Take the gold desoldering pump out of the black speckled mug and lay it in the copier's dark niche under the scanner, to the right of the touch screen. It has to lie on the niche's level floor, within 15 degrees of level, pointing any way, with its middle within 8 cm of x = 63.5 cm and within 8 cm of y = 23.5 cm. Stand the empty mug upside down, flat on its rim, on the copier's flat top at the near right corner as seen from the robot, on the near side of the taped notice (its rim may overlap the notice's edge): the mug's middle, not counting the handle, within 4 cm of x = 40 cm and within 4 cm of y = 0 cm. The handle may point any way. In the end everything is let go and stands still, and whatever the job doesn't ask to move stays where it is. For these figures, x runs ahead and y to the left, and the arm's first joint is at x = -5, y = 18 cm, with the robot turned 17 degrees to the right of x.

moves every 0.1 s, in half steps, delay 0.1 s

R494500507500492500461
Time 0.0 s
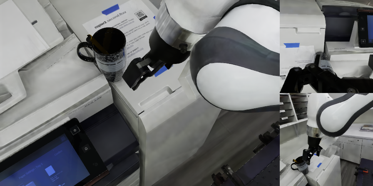C562 R503637332474596507424484437088e617543264

R487500516503484501461
R471502535505462502463
R453502555505444502473
R432502579509424505482
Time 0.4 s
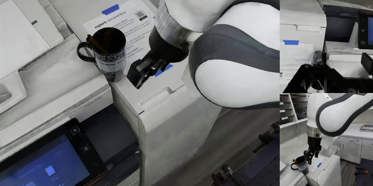C562 R502638333473596506430485430062e615543266

R415506594509410505492
R403508603509402507500
R398510605509398507500
R398510605510396509500
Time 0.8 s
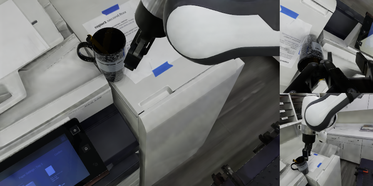C562 R494638346470595500466490406049e606543277

R397508604511396511500
R404504594512404513500
R412502587510412513500
R428498568506430510500
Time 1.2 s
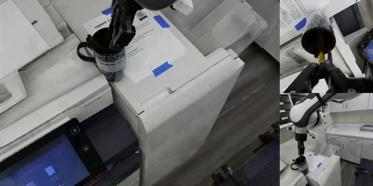C562 R483640359468594491515496401049e592545291

R444496555504448509500
R462492535502468506500
R475490519500480504500
R484488509499488503500
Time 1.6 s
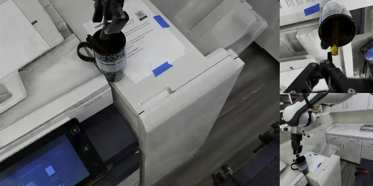C562 R476641367468594487538500408049e584549298

R491486504497492503500
R493488503497496503500
R494490502
R495492504
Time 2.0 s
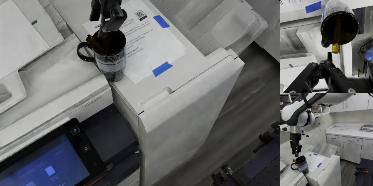C562 R475641367467593486541500409049e583550299

R497496503
hold
hold
hold
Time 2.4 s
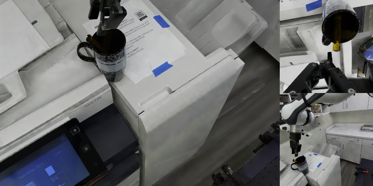C562 R474640368467593484542500409049e583550300

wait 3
R497508499500502500500
R493516499500506500500
R484536498500514500500
R475552497502520499500
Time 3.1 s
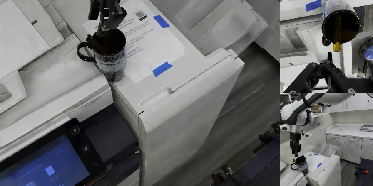C562 R474641367467593484542499409049e582551300

R468566496502526499500
R465574493503528501500
R469564493503526501500
R475550493503522501500
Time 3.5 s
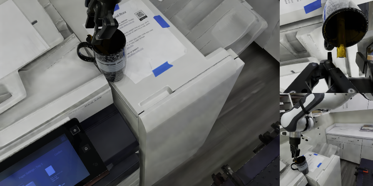C562 R470649367466593486533498406049e579552301

R485528495503516501500
R491512495503512501500
R494502496503510503500
R497500497503508503500
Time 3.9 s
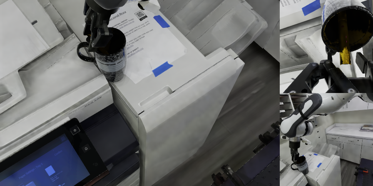C562 R468654367466593488529498404049e577554302

R496500495503508503500
R498500494503508503500
R500502494503506501500
R503500492
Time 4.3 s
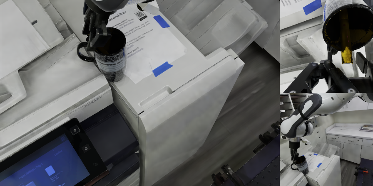C562 R467654367465593489526499403049e577554302

R506496493
R506494498
R506494498
R504496500
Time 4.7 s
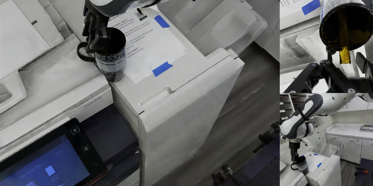C562 R467654367464593490525499403049e577553301

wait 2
R501504502
R499504503
R500502504
R500502504
R500502504
R499502503
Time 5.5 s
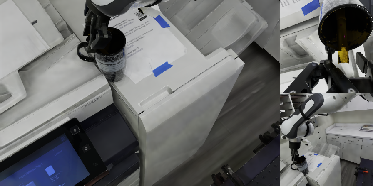C562 R468654366464593490525500403049e578553301

hold
hold
hold
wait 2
R499502503500500500460
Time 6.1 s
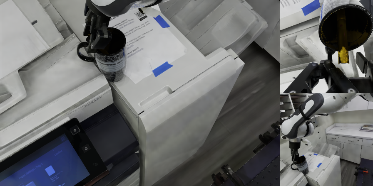C562 R468654366465593491525500403049e578553301

R499502503500500500460
R499502503500500500460
R497500503500500500464
R497500503500500500473
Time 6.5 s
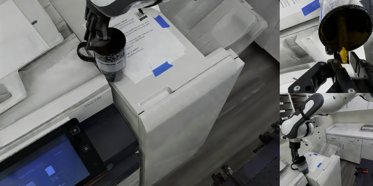C562 R468654366465593491525500403023e578553301

R497498503500500500481
R497498503500500500482
R498498501500500500482
hold
hold
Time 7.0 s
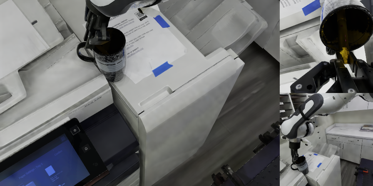C562 R468654367465593491525500403019e577553301

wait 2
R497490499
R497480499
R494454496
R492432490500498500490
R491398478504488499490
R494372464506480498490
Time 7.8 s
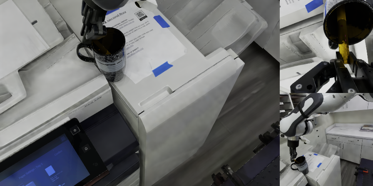C562 R466649368465593492525501403019e578553301

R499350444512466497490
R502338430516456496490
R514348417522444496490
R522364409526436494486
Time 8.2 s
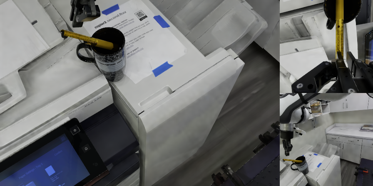C562 R464631364467594493536506407015e581550298

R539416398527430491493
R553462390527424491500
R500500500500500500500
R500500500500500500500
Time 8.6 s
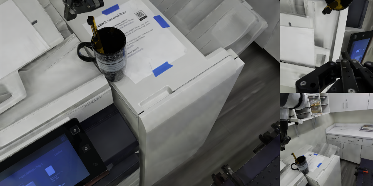C562 R466614351471596496563516424000e587547291

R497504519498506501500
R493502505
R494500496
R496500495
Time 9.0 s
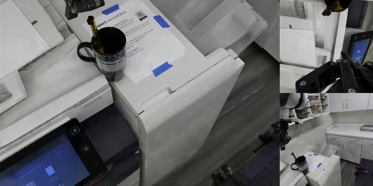C562 R466614352471596497561516423000e587547291

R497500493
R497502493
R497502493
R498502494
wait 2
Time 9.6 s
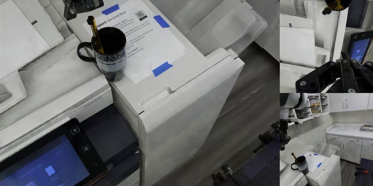C562 R466613351471596497562516424000e587547291

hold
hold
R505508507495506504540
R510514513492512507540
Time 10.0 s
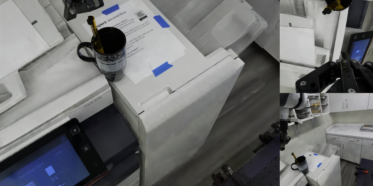C562 R466614351471596497563516424002e587547291

R521530530481526518540
R532544548473538524537
R549562564461552533528
R562570574455562538519
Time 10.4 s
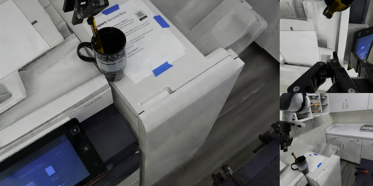C562 R467618356464593492553513416034e588547292

R565568571455560538510
R564560563455556533500
R551542540465542527500
R536526525474532521500
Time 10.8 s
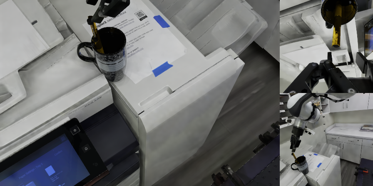C562 R474629369445582485525499403049e590547295

R518510508486520512500
R508500499492510507500
R504494494498506505500
R504492494498504505500
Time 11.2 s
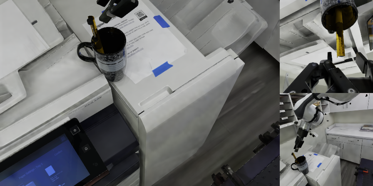C562 R477632371439578484516492402049e591547295

R504492494
R504494494
R506494493
R507494495
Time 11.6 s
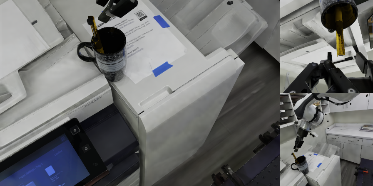C562 R477632371438577484515491402049e591547295

R505496496
R504496499
hold
hold
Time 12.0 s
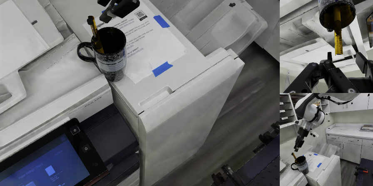C562 R478631370437576484515492401049e592546294

hold
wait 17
R493506499
R488514498
R476530494497500499500
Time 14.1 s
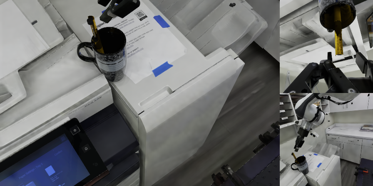C562 R478632371437576484515491401049e592546295

R467542492
R455552490495500498500
R451556490
R457546494
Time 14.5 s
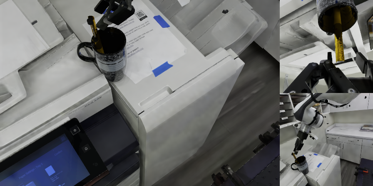C562 R475636370438577482515490402049e590547296

R464536495
R476518499
R485506500
R491498499
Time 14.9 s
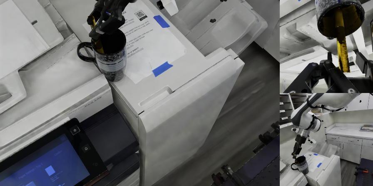C562 R470644369439577481515488402049e585550299

R493494499
R495496498
R494496496
R496498495
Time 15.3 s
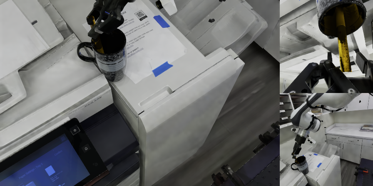C562 R470643369439577481515488402049e584550300

R497498497
hold
hold
hold
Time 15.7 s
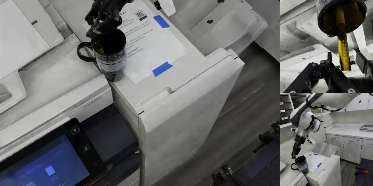C562 R469643369438577482515489402049e584550300

hold
R504500499497502499460
R504500499497502499460
R504500499497502499460
R504500499497500499464
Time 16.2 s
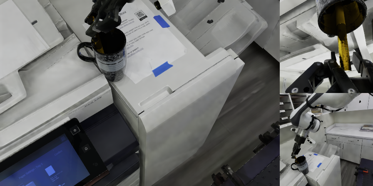C562 R469643369438577482515489402032e584550300

R501500497497500499473
R501500497497500499482
R500500496497500499483
R500500496497500499483
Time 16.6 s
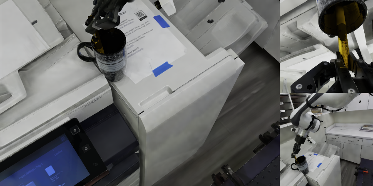C562 R469643369438577482515489402018e584550300

hold
hold
R500500496
hold
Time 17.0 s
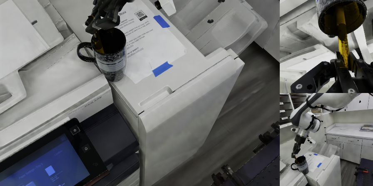C562 R469643369438577482514488402018e584550300

hold
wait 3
R503490503
R509482505502498499490
R513454501508492499490
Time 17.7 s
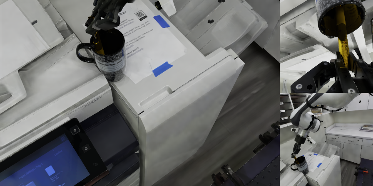C562 R469643368438576481515487402018e585550299

R516426498514486499490
R519384484525474497490
R521354472533466496490
R523346454541458494490
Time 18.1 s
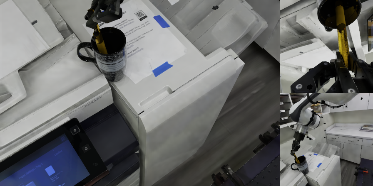C562 R471634367441578481523493403018e588548297

R521348440546452492490
R527388418550442491490
R532424403554436489490
R545478385556426488490
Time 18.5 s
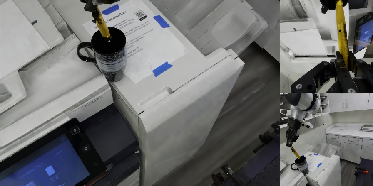C562 R473613358449585485546512412018e596544288

R556520372557420486490
R565558366554414485490
R568576369552412484490
R561598389548410485490
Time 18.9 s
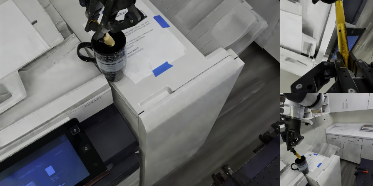C562 R478613341460591489574524437018e602543280

R551614411546410486490
R539638435540412486490
R528654452535412486490
R519664462533412485490
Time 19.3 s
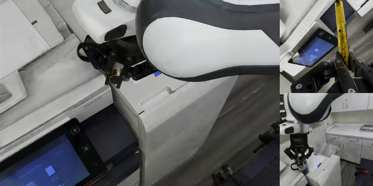C562 R487632323477597494596522485018e606542275

R513670467531412486490
R505672470530414484490
R503672469528416484490
R498666473524430490490
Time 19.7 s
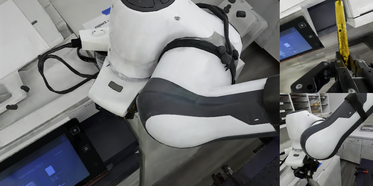C562 R491656317490599501596510528018e600543278

R494662474521440494490
R491654484518458501490
R487648490517472506490
R480634499519486514490
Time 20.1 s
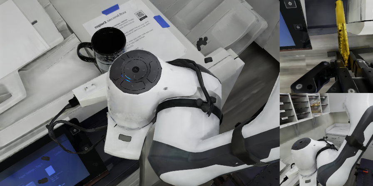C562 R493680314494599510585499553018e588546284

R477622507521492520490
R473604513522496523490
R471588514522496523490
R465576514522498523490
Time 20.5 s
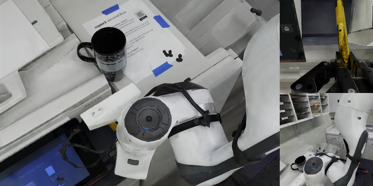C562 R492698317487596523582497556018e576551290

R457566517523498525490
R452562519523498525490
R451562522523496525490
R451562524522496522490
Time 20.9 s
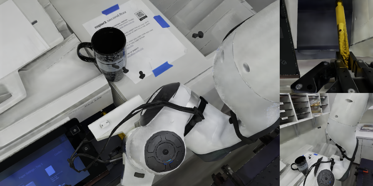C562 R489707321477590537583498556018e565557290

R453560527521496520490
R460548525517498515490
R467538515513498510490
R477524503507498506490
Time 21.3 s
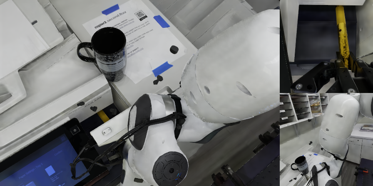C562 R485714326468583547583500556018e556563288

R485514495
R490508491
R494504491
R496504491
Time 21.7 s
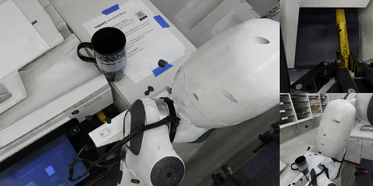C562 R482716327467581549583500556018e554565288

R498504490
R500504489
R499504492
R500504496
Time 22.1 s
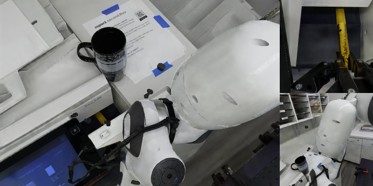C562 R482716326466581548582500557018e553565288

hold
R501500504
R501498504
hold
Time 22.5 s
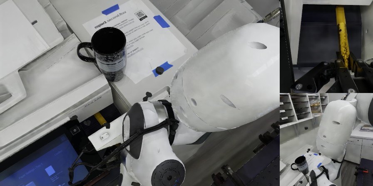C562 R482716326466581548582500557018e553566288

hold
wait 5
R497502503
R494506507500500504490
R486514519503500507490
